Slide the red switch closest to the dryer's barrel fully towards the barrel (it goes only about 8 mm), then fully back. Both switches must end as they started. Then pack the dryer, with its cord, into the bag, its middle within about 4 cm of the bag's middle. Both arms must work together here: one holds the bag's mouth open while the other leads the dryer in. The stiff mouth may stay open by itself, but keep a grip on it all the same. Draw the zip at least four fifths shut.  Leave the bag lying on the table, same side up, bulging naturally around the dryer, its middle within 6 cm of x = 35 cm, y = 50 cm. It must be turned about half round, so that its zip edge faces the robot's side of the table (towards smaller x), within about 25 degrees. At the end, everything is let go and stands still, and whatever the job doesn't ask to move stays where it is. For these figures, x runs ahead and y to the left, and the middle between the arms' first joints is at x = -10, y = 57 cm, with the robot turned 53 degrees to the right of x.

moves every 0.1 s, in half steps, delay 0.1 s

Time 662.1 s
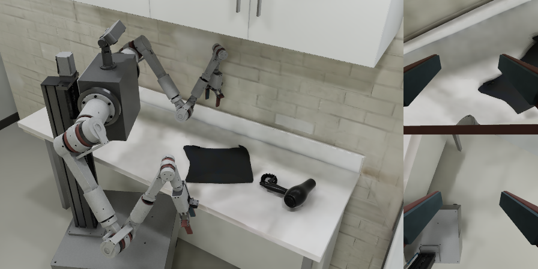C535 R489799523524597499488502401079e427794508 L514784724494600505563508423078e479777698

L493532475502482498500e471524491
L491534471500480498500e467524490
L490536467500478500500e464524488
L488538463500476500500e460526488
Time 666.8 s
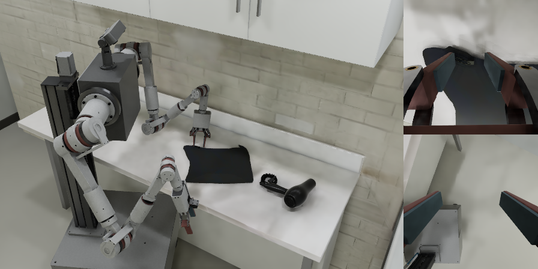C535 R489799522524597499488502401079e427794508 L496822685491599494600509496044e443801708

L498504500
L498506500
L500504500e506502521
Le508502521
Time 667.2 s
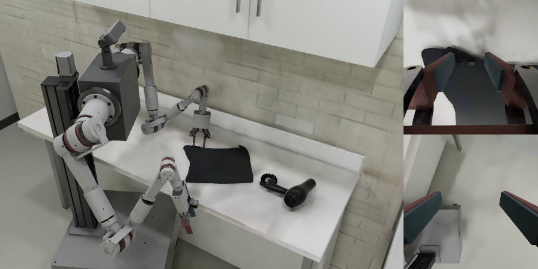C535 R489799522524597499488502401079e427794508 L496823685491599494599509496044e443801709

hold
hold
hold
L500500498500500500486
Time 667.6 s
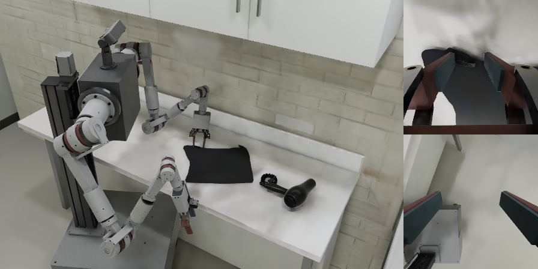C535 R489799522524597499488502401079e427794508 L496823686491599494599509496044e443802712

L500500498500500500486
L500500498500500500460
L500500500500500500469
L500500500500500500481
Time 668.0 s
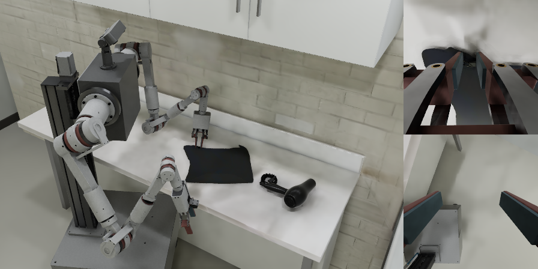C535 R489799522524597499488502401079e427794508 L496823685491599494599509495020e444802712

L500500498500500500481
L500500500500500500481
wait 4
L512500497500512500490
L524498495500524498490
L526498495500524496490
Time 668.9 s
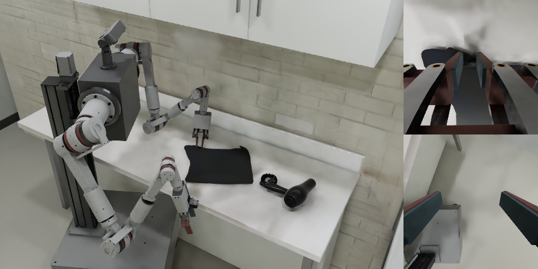C535 R489799522524597499488502401079e427794508 L498823684491599494599508487019e446801713

L526498495500524496490
L526498497500526498490
L526498495500524498490
L526496495500526496490e531490529
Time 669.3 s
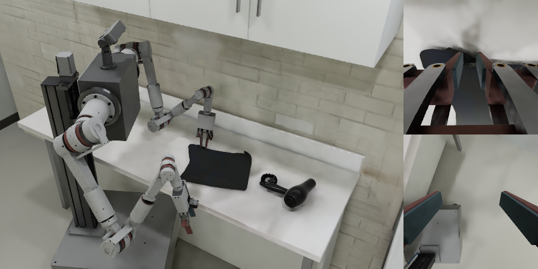C535 R489799522524597499488502401079e427794508 L504822683492600495595506469019e452799717

L526496495498528496490e532490531
L526498499500524496490
L524498497500524498490
L525498493500528498490
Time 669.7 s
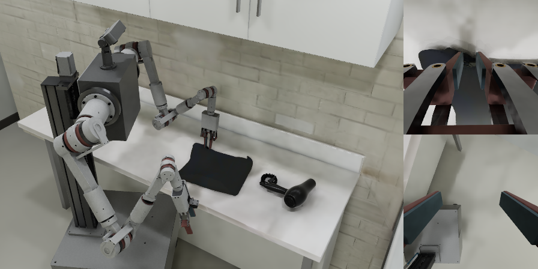C535 R489799522524597499488502401079e427794508 L509822682493600495587503450019e458797721

L524498495500522496490
L524498495498524496490
L525498493498528498490
L522498496500522498490
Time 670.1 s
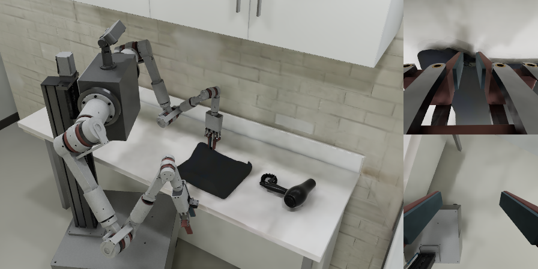C535 R489799522524597499488502401079e427794508 L514822680494600495575501434019e464794725

L523500493500524498490
L525500491500530500490
L522498496500522500490e520488498
L521500494500522500490e518488498
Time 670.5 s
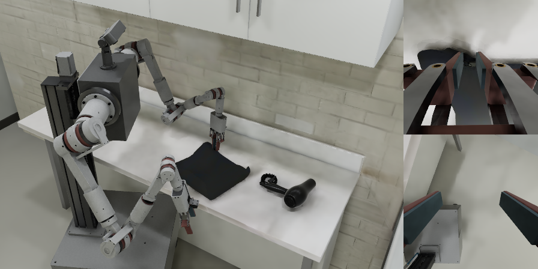C535 R489799522524597499488502401079e427794508 L519822679494600496561500421019e469791727

L523500491500530500490
L519498494500522500490
L519500492500522500490
L523500487500530500490
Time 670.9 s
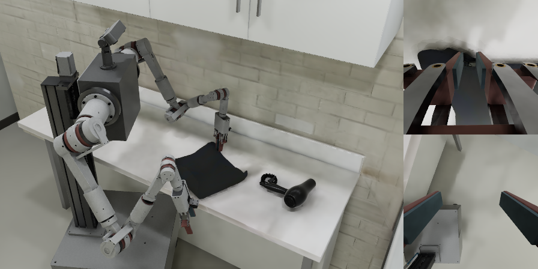C535 R489799522524597499488502401079e427794508 L523822676493600496544500410019e474788727

L517498492502522500490
L517498490502522498490
L522500485500530500490
L517500492500522500490
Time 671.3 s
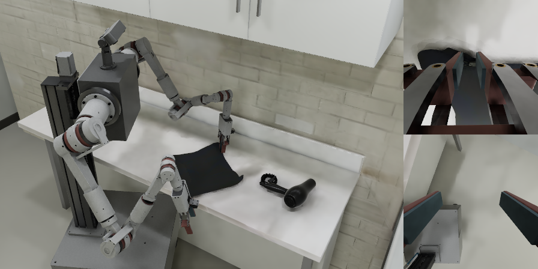C535 R489799522524597499488502401079e427794508 L527822674493600498525500403019e479784728

L515498492500522500490
L517500486500528500490
L517498488500522500490
L513498490500520500490
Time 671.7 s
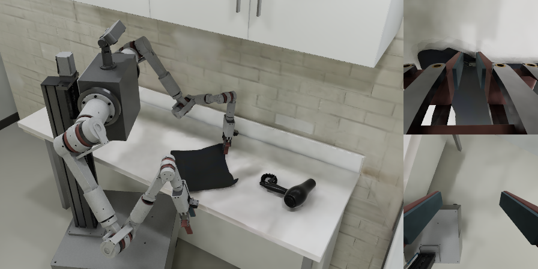C535 R489799522524597499488502401079e427794508 L531822671492600499508500400019e483780728

L513500488500520500490
L511500489500520500490
L509498491500516498490
L509500491500514500490
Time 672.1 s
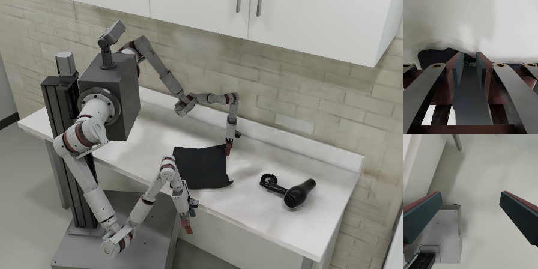C535 R489799522524597499488502401079e427794508 L533822669493600500493500400019e486777728

L507500491500514500490
L507498491500514500490
L507500491500512500490
L505500493502510500490
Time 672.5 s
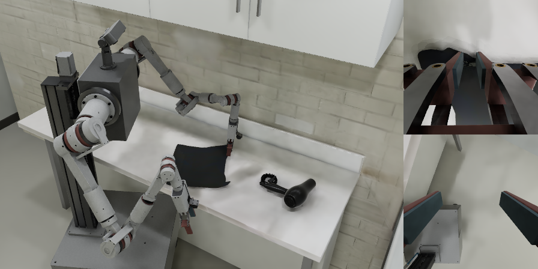C535 R489799522524597499488502401079e427794508 L535822668493600501484500401019e488775727

L504500496500510500490
L504498496500508500490
L504500496500506500490
L504500496500506500490
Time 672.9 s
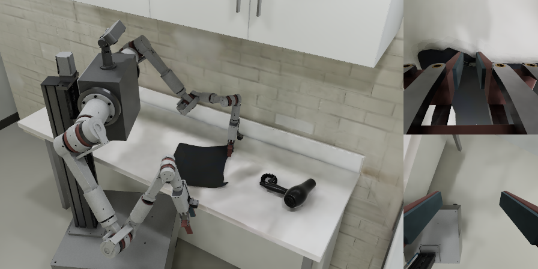C535 R489799522524597499488502401079e427794508 L536822666493600502477500403019e489774727

L504500496500508500490
L504500496500506500490
L502500496500506500490
L502500496500506500490
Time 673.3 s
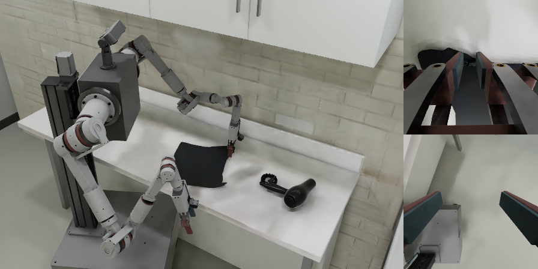C535 R489799522524597499488502401079e427794508 L536822666493600502473500404019e490773726

L504500496500506500490
L504498496500506500490
L504498496500506500490
L502500496
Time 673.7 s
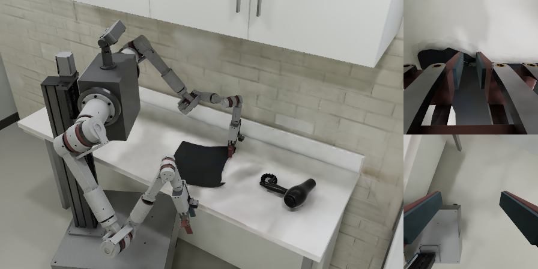C535 R489799522524597499488502401079e427794508 L537822665493600503468500405019e491772725

L502500496500506500490e497502492
L504500496500508500490
L502500496
hold
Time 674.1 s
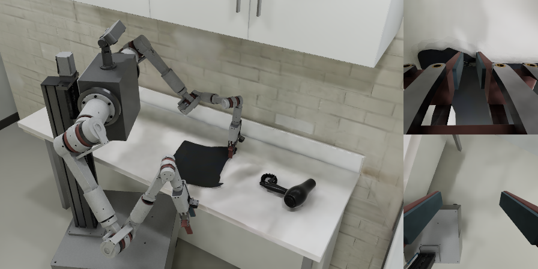C535 R489799522524597499488502401079e427794508 L537822664493600503465500406019e491771724

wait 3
L505500489500516500490
L512500479500530500490
L510500483500522500490
L508498483500522500490
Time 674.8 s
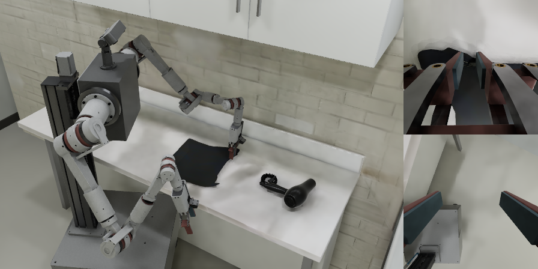C535 R489799522524597499488502401079e427794508 L539822661493600504452500412019e493769723

L509498477500530500490
L508498481500522498490
L506500481500522498490
L507500477500530500490
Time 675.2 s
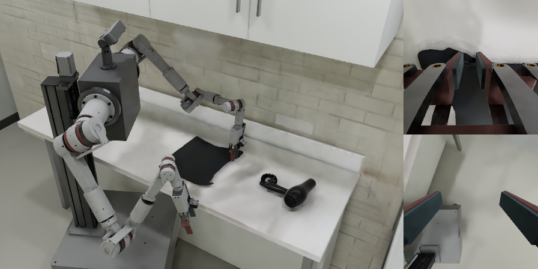C535 R489799522524597499488502401079e427794508 L540822656495600505435500424019e495766720

L506498481500522500490
L506498479500522500490e501496476
L505500475500528500490e501494470
L503500477500520500490
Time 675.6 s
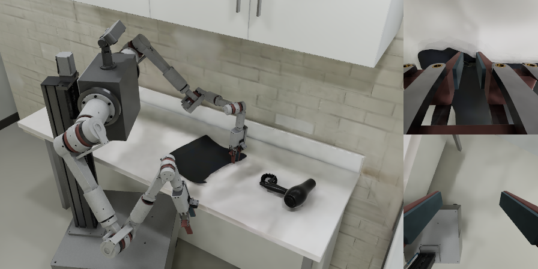C535 R489799522524597499488502401079e427794508 L541822651495600506421500439019e497763716

L506498479500522500490
L505500475500530500490
L504500481502522500490
L502498482500522500490e497498476
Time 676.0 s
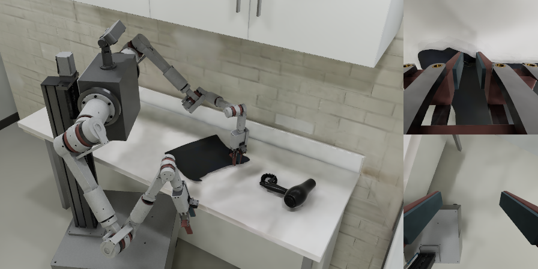C535 R489799522524597499488502401079e427794508 L543822647496600507412500453019e498761712

L503498475500530500490e495498472
L501500478500522500490
L500502482500520500490
L502500480500524500490
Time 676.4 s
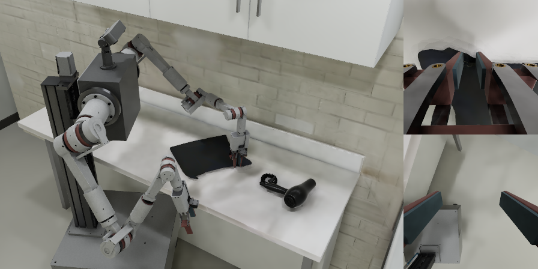C535 R489799522524597499488502401079e427794508 L543822643498600507404500472019e498760708

L502498480500522500490
L501498488500512500490
L505500491500520500490e494504485
L511500491500530500490e494502485
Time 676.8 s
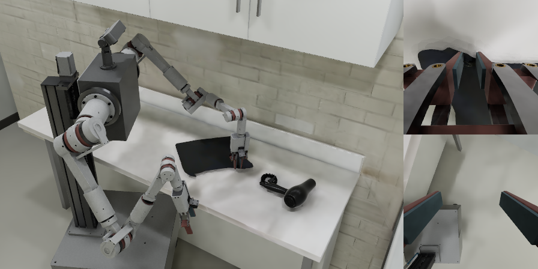C535 R489799522524597499488502401079e427794508 L544822639499600507401500488019e498758706

L507500491500520500490
L505500491500518500490
L503498490500522500490
L503498490500520500490
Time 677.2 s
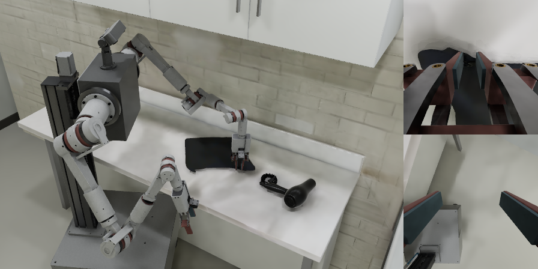C535 R489799522524597499488502401079e427794508 L545822638500600508400500505019e498757703

L503500492500514500490
L501500494500512500490e493508489
L501500492500514500490e490510487
L499500490500514500490
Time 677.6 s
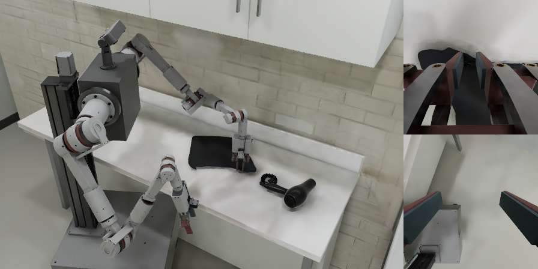C535 R489799522524597499488502401079e427794508 L545822635501600507401500517019e498757702

L499500492500514500490
L499500494500512500490
L502500496500508500490
L502500498500514500490
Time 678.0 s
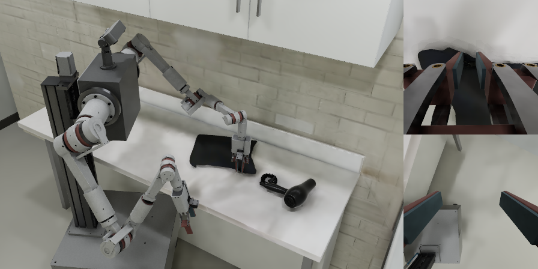C535 R489799522524597499488502401079e427794508 L545822634501600507403500525019e498757701

L504500502500522500490
L506500503500522500490e496508500
L504498502500514500490e492510497
L500500500500510500490
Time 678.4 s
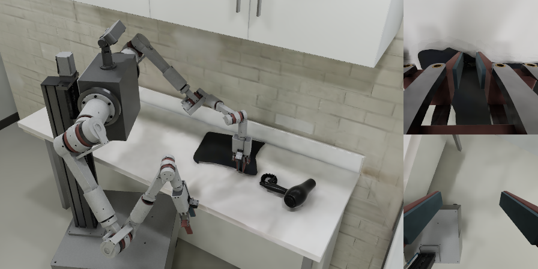C535 R489799522524597499488502401079e427794508 L547822635503600507408500539019e498757701

L502500502500510500490
L502500504500510500490
L502500504500510500490
L502500504500510500490
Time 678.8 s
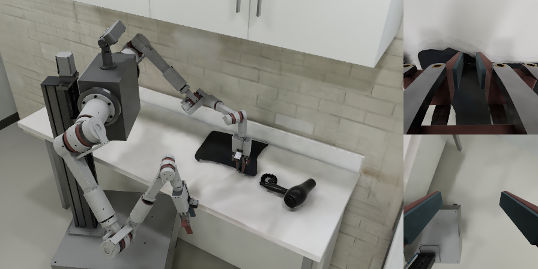C535 R489799522524597499488502401079e427794508 L546822635503600507411499546019e498757701

L502500504500510500490e494510501
L503500506500510500490e494512501
L500500502498506500490
hold
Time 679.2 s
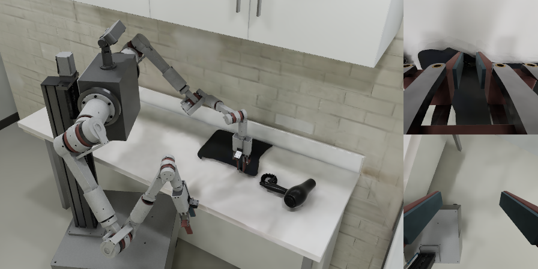C535 R489799522524597499488502401079e427794508 L547822635504600506415500552019e497758703

hold
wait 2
L498488500495500493490
L496476500490500485490
L496474502490502483490
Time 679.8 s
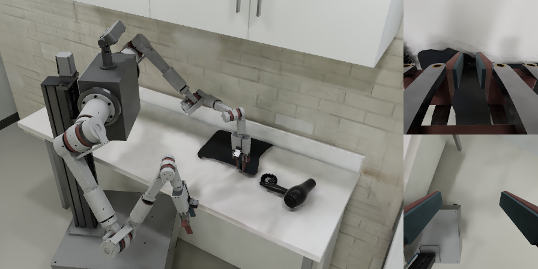C535 R489799522524597499488502401079e427794508 L547819635509600502415506553019e496761705

L496486504493500489490
L494486505493500489490e480532514
L492478503492500485490e476538517
L490478501490500485490
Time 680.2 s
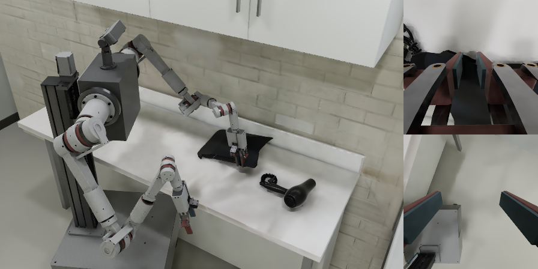C535 R489799522524597499488502401079e427794508 L546814636520598497417518552019e493767712

L492478503490500487490
L491478505490502487490
L491478507490500487490e471536513
L491478507490500487490e465540508
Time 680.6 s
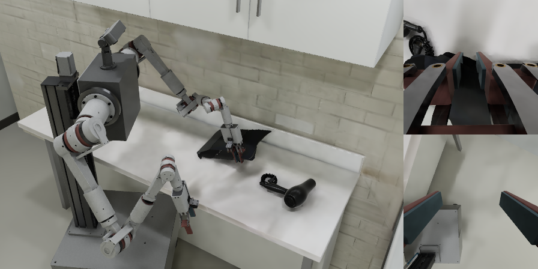C535 R489799522524597499488502401079e427794508 L545809638531595490419531550019e490773717

L488482503492500487490
L489482505492500487490
L489480507490500485490
L487478510490500485490e461538512
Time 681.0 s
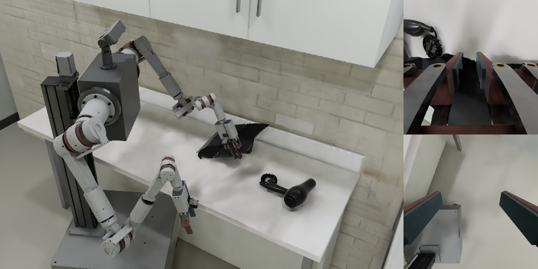C535 R489799522524597499488502401079e427794508 L542804639541590484424543549019e484779720

L487480508490500487490e458540501
L490494501495500494490
L496502500
hold
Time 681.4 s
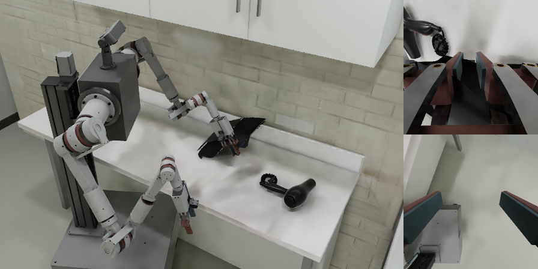C535 R489799522524597499488502401079e427794508 L541802640546587480427550547019e479783721

hold
L506510497503498508490
L509520493508498515490
L513522490510500515490
L513518492510502513490e508488465
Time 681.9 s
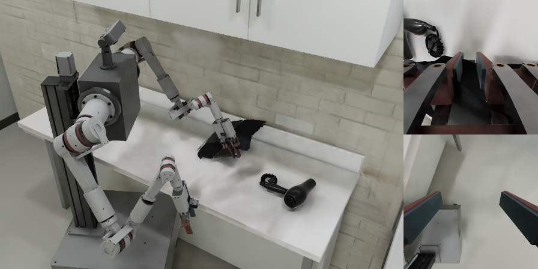C535 R489799522524597499488502401079e427794508 L542806638538591485422541548019e481781717

L511518495510500513490e506488465
L509522491508500515490
L509522493508500513490
L509520495509500511490
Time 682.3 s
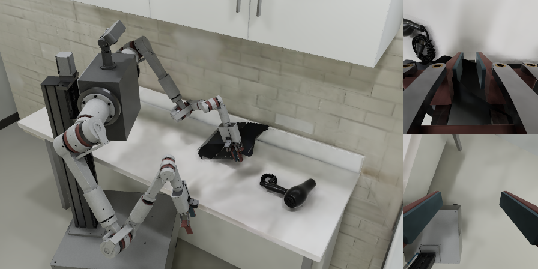C535 R489799522524597499488502401079e427794508 L544811637529595491418529550019e484777711

L508520497510502513490
L506518497507500511490e523472491
L506516497505500509490e524474495
L506514499507502509490
